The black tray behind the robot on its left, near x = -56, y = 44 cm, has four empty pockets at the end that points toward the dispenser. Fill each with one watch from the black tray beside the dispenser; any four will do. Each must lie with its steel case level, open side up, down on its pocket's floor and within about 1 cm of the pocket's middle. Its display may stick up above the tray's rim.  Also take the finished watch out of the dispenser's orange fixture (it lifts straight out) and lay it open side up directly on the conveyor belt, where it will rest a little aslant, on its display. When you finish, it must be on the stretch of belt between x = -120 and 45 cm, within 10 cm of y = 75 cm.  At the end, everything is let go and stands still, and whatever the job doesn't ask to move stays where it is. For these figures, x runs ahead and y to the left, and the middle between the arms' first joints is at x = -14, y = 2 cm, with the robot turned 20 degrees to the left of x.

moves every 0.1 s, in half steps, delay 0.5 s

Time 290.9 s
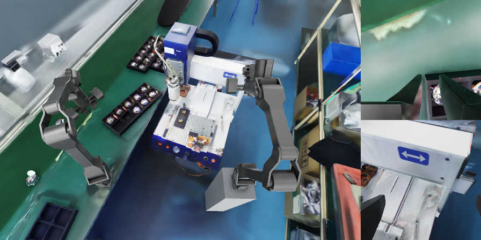C559 R566646388500566576600501500086 L389692382492599514563494577016

L505504502
L500502500
hold
hold
hold
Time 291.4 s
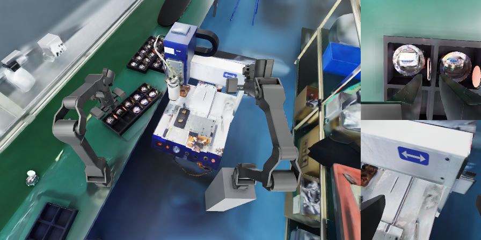C559 R566646388500566576600501500086 L409697384484598508555502584016

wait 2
L500510500504498503500
L501522497505498504500
L501534497505498504500
L500538500
L499536503
L498530501
L498522501
L500514500
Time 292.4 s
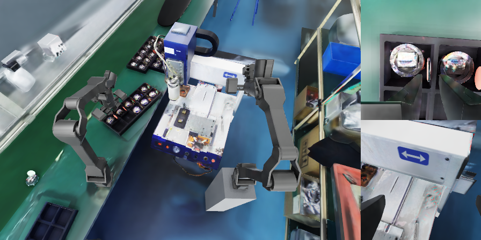C559 R566646388500566576600501500086 L409700384482598510554501584016

L500508500500500500483
L500502500500500500483
hold
hold
hold
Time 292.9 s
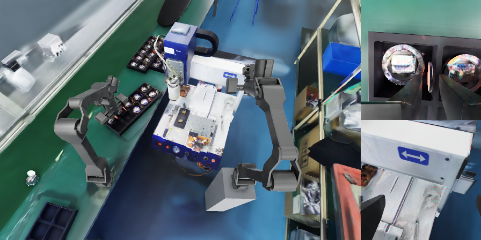C559 R566646388500566576600501500086 L409707384481598511554501584016

hold
L500492500
L502484499
L502466499
L500452500
L501446502
L502448499
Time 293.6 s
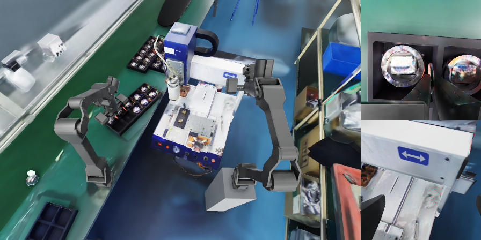C559 R566646388500566576600501500086 L409708384481598511554501584001

L500468500
L500490500
hold
hold
hold
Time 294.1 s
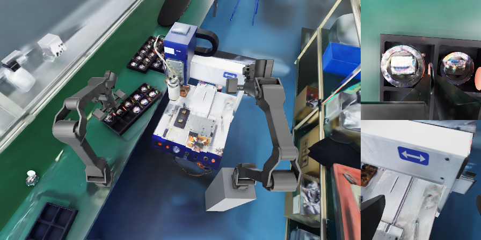C559 R566646388500566576600501500086 L409698384481598511554501584001

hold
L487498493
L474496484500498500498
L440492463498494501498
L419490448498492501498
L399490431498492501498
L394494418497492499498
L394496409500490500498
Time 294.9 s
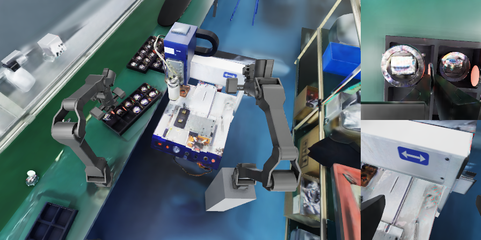C559 R566646388500566576600501500086 L408695383481598511553501585001

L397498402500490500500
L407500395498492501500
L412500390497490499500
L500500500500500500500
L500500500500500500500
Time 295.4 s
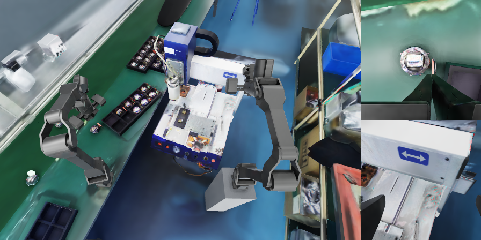C559 R566646388500566576600501500086 L385693368480598508547502588000

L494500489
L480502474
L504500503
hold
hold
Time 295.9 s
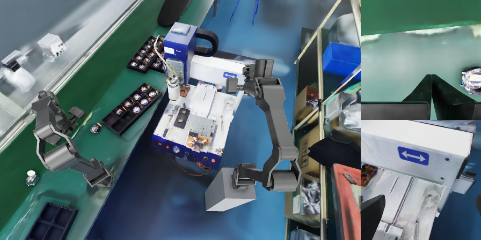C559 R566646388500566576600501500086 L370692352480598507542502591000

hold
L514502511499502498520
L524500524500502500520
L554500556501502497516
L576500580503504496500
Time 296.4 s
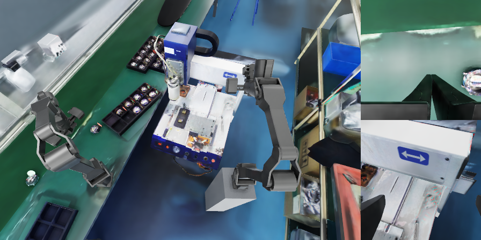C559 R566646388500566576600501500086 L368692350480598507541502591000

L582510588503506496500
L574524581503504496500
L552526556
L531520534499502498500
L511510512
L505502504
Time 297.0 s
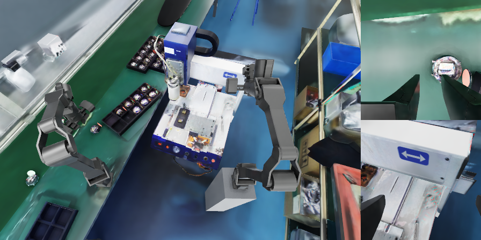C559 R566646388500566576600501500086 L382693364483598508545500589021

hold
hold
L500512500501498502495
L500524500502498504495
L499538498
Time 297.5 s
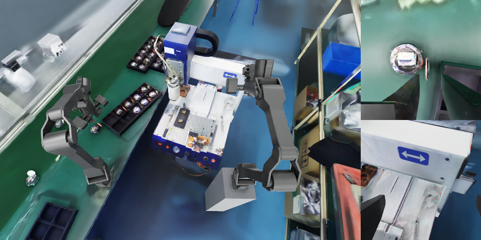C559 R566646388500566576600501500086 L390697372484598508547500589021

L499542498
L501538497
L500530500
L500520500
L502514499
L500506500501498502485
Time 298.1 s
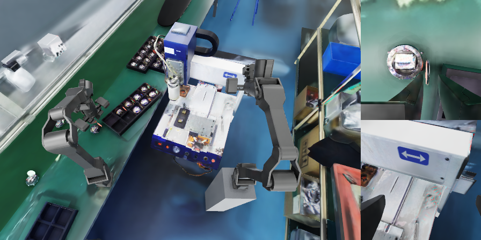C559 R566646388500566576600501500086 L390702372482598509546500589014

L500504500501500502485
hold
hold
hold
hold
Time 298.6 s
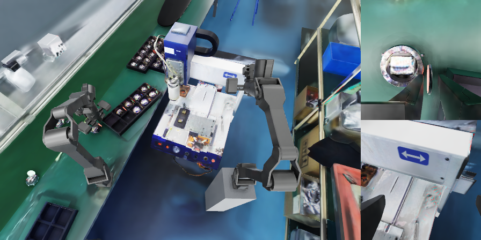C559 R566646388500566576600501500086 L390708372482598509546500589008

L500492500
L502486499
L500466500
L500450500
L501444502
L502448499
L498470501
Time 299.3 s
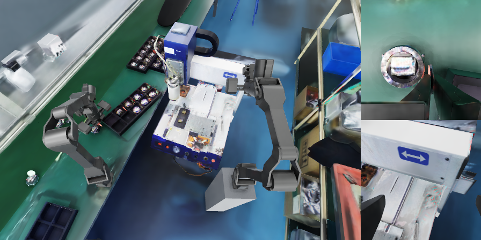C559 R566646388500566576600501500086 L390708372482598509545500589001

L500490500
hold
hold
hold
L488498490
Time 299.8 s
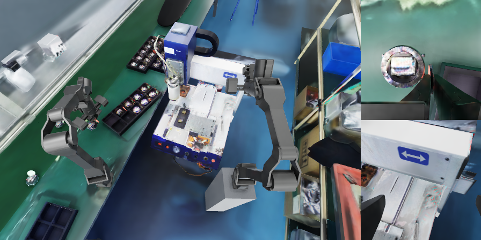C559 R566646388500566576600501500086 L390697372482598509545500589001

L476496479500498500498
L449492450500494500498
L429486429500494500498
L414488405498492501498
L413492390497492499498
L418496381497490499498
L425498377498492501498
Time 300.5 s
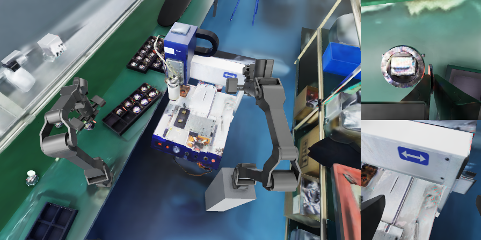C559 R566646388500566576600501500086 L386695369482598509544500590001

L436498373498492501498
L444498367498492501498
L456498363498492501498
L466500360498492501498
L480500357498492501498
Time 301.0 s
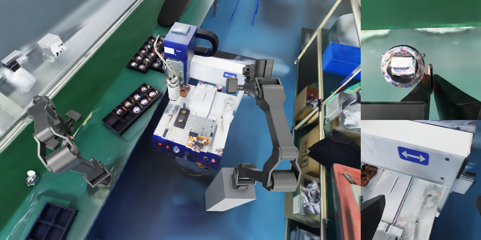C559 R566646388500566576600501500086 L365693343482598506537501593001

L489500357498494501498
L500500356498492501498
L508500356498492501498
L518502357498490501498
L526506360499492498498
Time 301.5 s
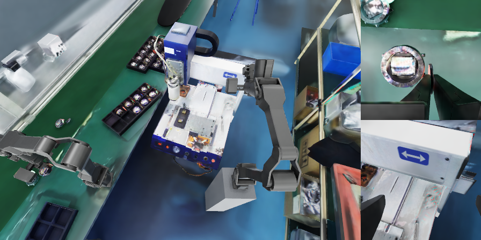C559 R566646388500566576600501500086 L353693309481598504529502596001

L530508376497494499498
L529508395498496501498
L520508431
L513504455
L506502481
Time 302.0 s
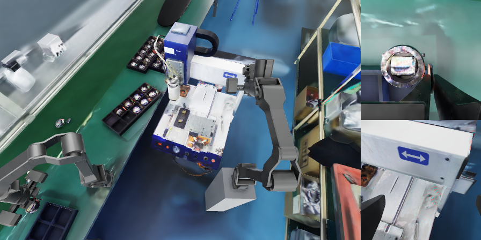C559 R566646388500566576600501500086 L355694273481598502522503598001

L501500493
hold
hold
hold
hold
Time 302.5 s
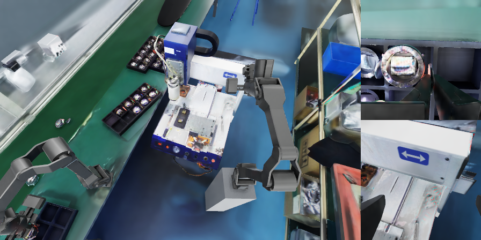C559 R566646388500566576600501500086 L360696253481598501519503598001

L504504503502498499498
L509510504504496498498
L510516506
L506516503502496499498
L503516501
L502516499
L500518500
L500518500
L500518500
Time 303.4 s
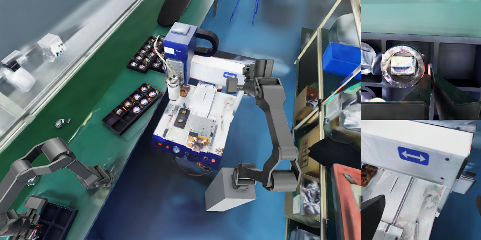C559 R566646388500566576600501500086 L361698253481598502517501598001

L500518500
L500518500
L503518501
L503518501
L500518500
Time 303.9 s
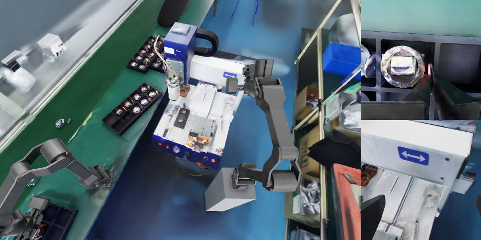C559 R566646388500566576600501500086 L361702253481598502516501599001

L500512500
L500504500
hold
hold
L502500499500500500514
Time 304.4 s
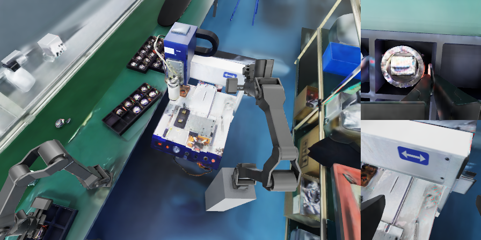C559 R566646388500566575600501500086 L361706253481598502516501599001

L502500499500500500513
L500484500500500500512
L500470500
L491442518498502501500
L488422538500504500500
L477436582503508501500
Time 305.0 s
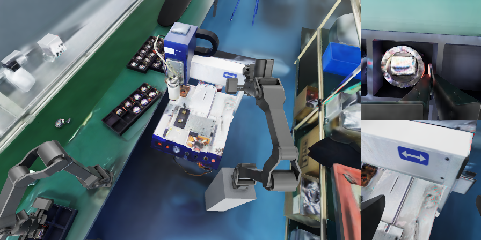C559 R566646388500566575600501500086 L361707253481598502516501599010

L468458616503510501500
L469482636503510501500
L474490637502510499500
L482496638504510498500
L487498640504510500500
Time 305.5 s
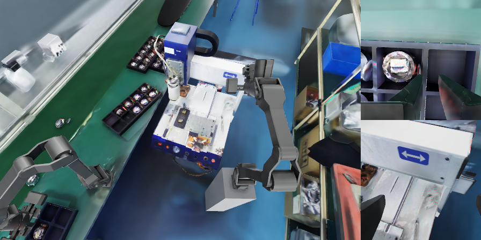C559 R566646388500566575600501500086 L359695259481598503519501598015

L496500640504510500500
L500500640503512501500
L514500639502510499500
L520500638502510499500
L531500637503510501500
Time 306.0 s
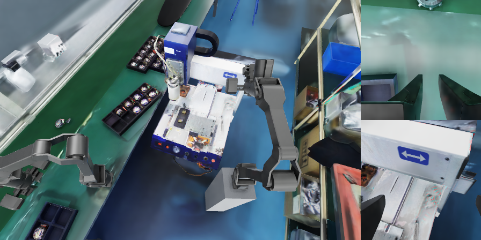C559 R566646388500566575600501500086 L353691296482598508529498596015

L539500635504510500500
L551500629504510500500
L561500626504510498500
L573500620502510499500
L581498616503510501500
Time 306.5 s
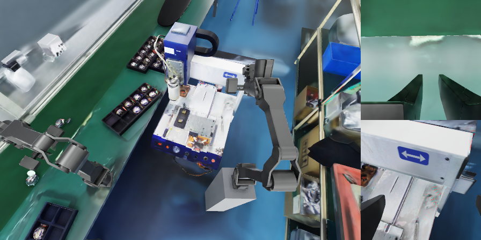C559 R566646388500566575600501500086 L356691328483598511537496593015

L589500607503510501500
L596500601504510498500
L604502592504512498500
L611502587504512498500
L614508581503510501500
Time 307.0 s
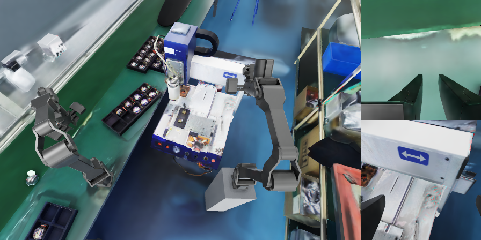C559 R566646388500566575600501500086 L372691360485598514546494589015

L617516574504510500500
L603522559504508500500
L591522550502508499500
L560516532
L537510519
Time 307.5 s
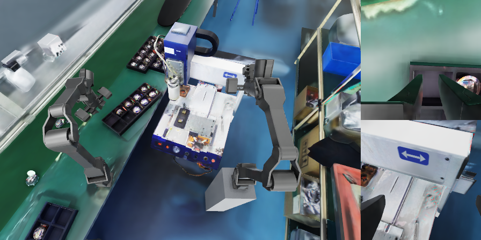C559 R566646388500566575600501500086 L398692384487597518555492583015

L514506506
L505504502
hold
hold
hold
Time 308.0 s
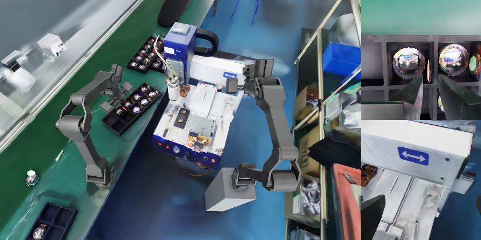C559 R566646388500566576600501500086 L420697396488597521560490580015

hold
L498508501499500498500
L495520503497498495500
L496532502497496495500
L498540501
L500536500
L500532500
L500520500
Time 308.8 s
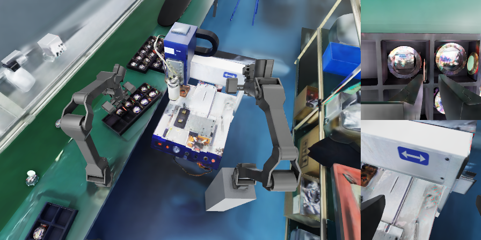C559 R566646388500566576600501500086 L420699397489597520559490581015

L500514500
L500504500499500498484
L501502497497500499484
hold
hold
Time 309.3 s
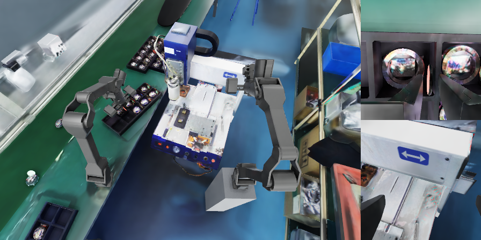C559 R566646388500566576600501500086 L420706397490598519558490581015

hold
hold
L501492502
L498486501
L500466500
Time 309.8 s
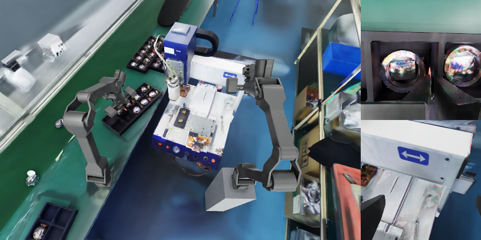C559 R566646388500566576600501500086 L420708397490598518558491581001

L500450500
L500444500
L499448498
L501472497
L500490500
hold
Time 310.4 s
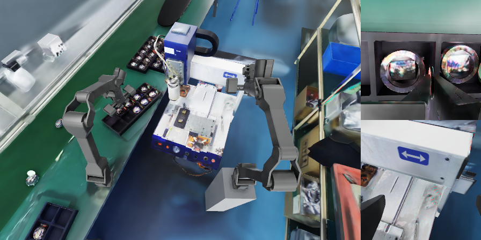C559 R566646388500566576600501500086 L420703397490598518558491581001

hold
L487498496
L471496488500498500499
L433492472500496500499
L408488462500494500499
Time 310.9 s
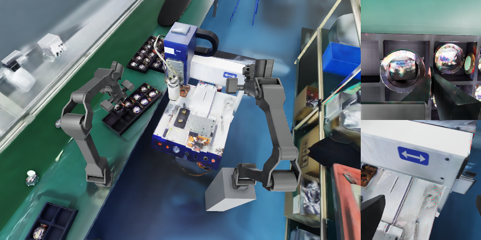C559 R566646388500566576600501500086 L420695397490598518558491581001

L385490447500492500499
L376492438501492502499
L376496427498492501499
L381498422498492501499
L386498415500492500499
L391500408500492500499
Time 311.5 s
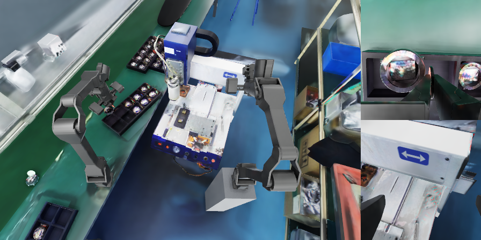C559 R566646388500566576600501500086 L405693391490598518554491583001

L402500398500492500499
L408500388500492500499
L424500380500492500499
L434500372500492500499
L455502366498492501499
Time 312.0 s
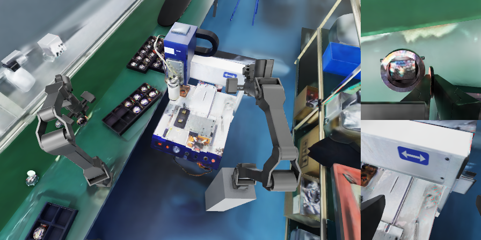C559 R566646388500566575600501500086 L374692372488598517548491587001

L466502360498492501499
L485500359500492500499
L499500359500492500499
L514500358500492500499
L524500359500492500499
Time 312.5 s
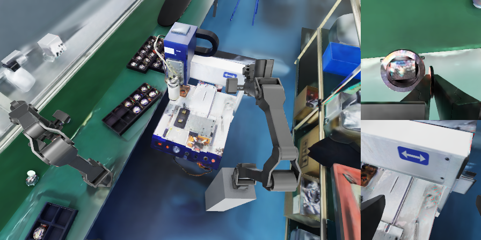C559 R566646388500566575600501500086 L354692343487598516541490591001

L538500361500492500499
L545500366500494500499
L553500369500494500499
L556500369498492501499
L562502373498492501499
